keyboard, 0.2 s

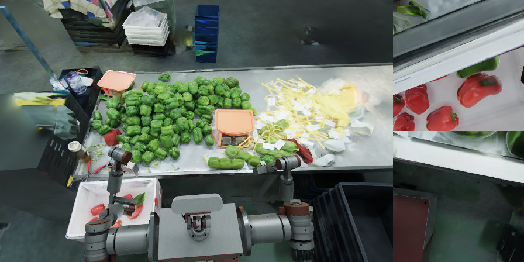R 387 1279 557, -8 96 29, 98 1 22, 84. L -464 1271 551, 2 100 3, 95 -1 -32, 84. Camera 1368, -2 82 57, 100 3 0

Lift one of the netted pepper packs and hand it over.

R> r11 w2 i1 q3 L> r11 s4 i1 e6
